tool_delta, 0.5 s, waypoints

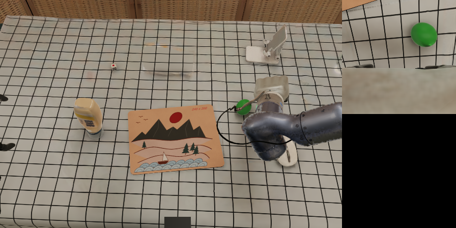R 252 758 473, -7 100 -5, 14 6 99, 77, tips -19 84 130, -31 147 142, -36 80 97, -44 81 71, -62 81 66. L -394 666 382, 38 75 54, -12 -54 83, 98, tips 4 71 140, 17 156 145, 22 76 85, 36 80 71, 53 80 66. Camera 845, -1 85 52, 100 1 0

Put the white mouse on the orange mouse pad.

R466465501501511558513t499497502i500504500 L500500500500500500505t500501500i500500500
